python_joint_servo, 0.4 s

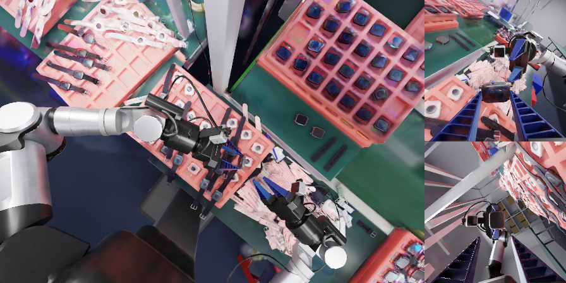R joints -17 -25 -5 -79 -115 87 -61, 350 -89 216, 19 98 -3, -52 8 -85, 51. L joints -31 62 -46 -111 129 25 137, 356 3 219, 25 -93 -26, -80 -35 49, 45. Camera 369 115 801, -3 -2 -100, 63 -78 -1
right.servo_j([-0.293, -0.444, -0.091, -1.372, -2.006, 1.515, -1.061])
right.gripper.move(0.051)
left.servo_j([-0.549, 1.081, -0.803, -1.941, 2.251, 0.429, 2.398])
left.gripper.move(0.045)

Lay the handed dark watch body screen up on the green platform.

right.servo_j([-0.302, -0.347, -0.016, -1.435, -1.931, 1.415, -1.018])
right.gripper.move(0.052)
left.servo_j([-0.532, 1.049, -0.770, -1.934, 2.175, 0.449, 2.344])
left.gripper.move(0.032)
